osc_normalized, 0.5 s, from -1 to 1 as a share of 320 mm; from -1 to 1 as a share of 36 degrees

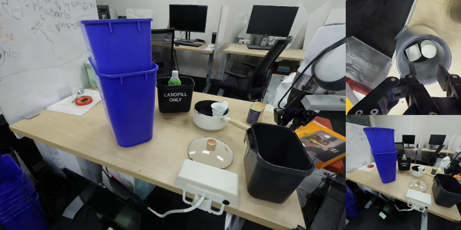R 378 -123 105, 1 -1 -100, 63 78 0, 35. Camera 258 510 469, 65 -54 -53, -62 -78 3

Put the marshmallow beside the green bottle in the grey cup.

[0.000, 0.001, 0.080, 0.000, 0.000, 0.000, 0.21]
